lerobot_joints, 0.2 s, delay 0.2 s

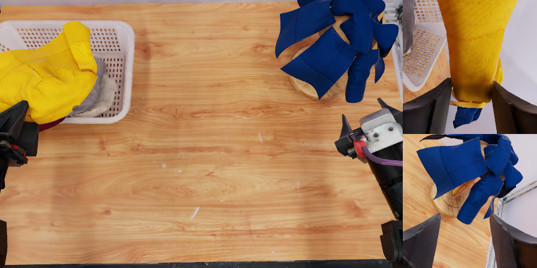R joints -3 55 34 12 -16 -37, 355 -296 249, 96 23 -15, 28 -79 55, 62. L joints 16 60 30 19 19 -86, 362 320 245, 98 -5 -18, 18 -1 98, 48. Camera 149 1 823, 28 0 -96, -2 -100 0
{"right_j1.pos": -2.8, "right_j2.pos": 54.6, "right_j3.pos": 33.9, "right_j4.pos": 11.7, "right_j5.pos": -16.0, "right_j6.pos": -36.6, "right_grip.pos": 72, "left_j1.pos": 16.1, "left_j2.pos": 60.5, "left_j3.pos": 30.1, "left_j4.pos": 19.3, "left_j5.pos": 18.6, "left_j6.pos": -85.6, "left_grip.pos": 56}

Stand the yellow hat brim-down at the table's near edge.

{"right_j1.pos": -2.9, "right_j2.pos": 57.2, "right_j3.pos": 47.9, "right_j4.pos": -11.0, "right_j5.pos": -50.2, "right_j6.pos": -64.1, "right_grip.pos": 72, "left_j1.pos": 8.8, "left_j2.pos": 61.9, "left_j3.pos": 42.2, "left_j4.pos": 2.6, "left_j5.pos": 38.6, "left_j6.pos": -79.2, "left_grip.pos": 8}
